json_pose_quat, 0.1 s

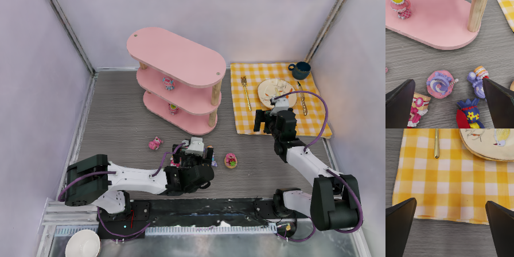R 350 -289 109, 90 1 -43, 3 -100 3, 87. L 207 28 132, 96 -10 -24, -11 -99 -3, 87. Camera -174 26 955, 50 0 -87, -1 -100 -1
{"right": {"position": [0.350, -0.289, 0.109], "rotation": [0.005, 0.847, 0.019, 0.532], "gripper": 0.087}, "left": {"position": [0.207, 0.028, 0.132], "rotation": [0.024, 0.786, -0.053, 0.615], "gripper": 0.087}}

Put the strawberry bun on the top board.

{"right": {"position": [0.349, -0.289, 0.107], "rotation": [0.006, 0.848, 0.018, 0.530]}, "left": {"position": [0.188, -0.003, 0.135], "rotation": [0.028, 0.774, -0.047, 0.631]}}
